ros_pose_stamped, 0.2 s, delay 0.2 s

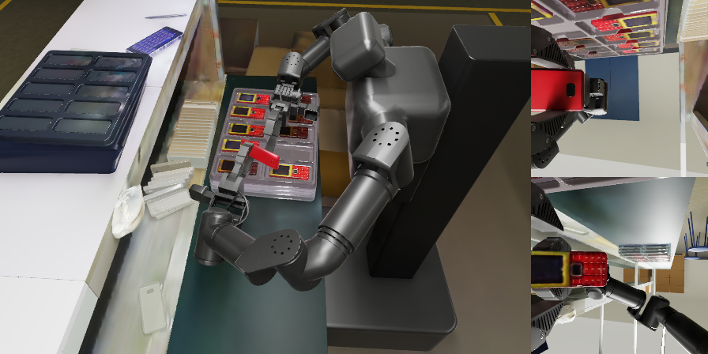R 284 -29 204, 25 97 -7, -1 7 100, 84. L 336 8 206, -25 -97 4, -3 4 100, 55. Camera 237 817 1032, 4 -65 -76, -100 -6 0
right_pose: {position: {x: 0.2844, y: -0.0293, z: 0.2038}, orientation: {x: 0.082, y: 0.727, z: 0.675, w: 0.095}}
right_gripper: {position: 0.0842}
left_pose: {position: {x: 0.3360, y: 0.0083, z: 0.2064}, orientation: {x: 0.687, y: -0.102, z: -0.079, w: 0.715}}
left_gripper: {position: 0.0551}

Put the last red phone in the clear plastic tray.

right_pose: {position: {x: 0.2851, y: -0.0229, z: 0.2077}, orientation: {x: 0.081, y: 0.717, z: 0.685, w: 0.096}}
right_gripper: {position: 0.0836}
left_pose: {position: {x: 0.3374, y: 0.0083, z: 0.2066}, orientation: {x: 0.684, y: -0.096, z: -0.080, w: 0.718}}
left_gripper: {position: 0.0380}
